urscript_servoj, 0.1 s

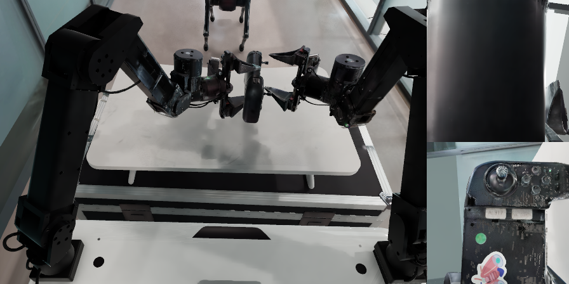R joints 5 120 46 72 -48 92, 439 -114 161, 56 82 -8, -13 0 -99, 86. L joints -31 125 64 53 37 -90, 410 -69 151, 36 -92 -13, 17 -7 98, 79. Camera -198 33 619, 66 -1 -75, 1 -100 1
servoj([0.0878, 2.0909, 0.7989, 1.2610, -0.8464, 1.6110]) # right
rq_move(4) # right
servoj([-0.5432, 2.1826, 1.1141, 0.9280, 0.6473, -1.5716]) # left
rq_move(24) # left

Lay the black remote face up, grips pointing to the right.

servoj([0.0899, 2.1009, 0.8028, 1.2792, -0.8365, 1.6258]) # right
rq_move(0) # right
servoj([-0.5442, 2.1805, 1.1304, 0.9729, 0.6675, -1.5905]) # left
rq_move(144) # left
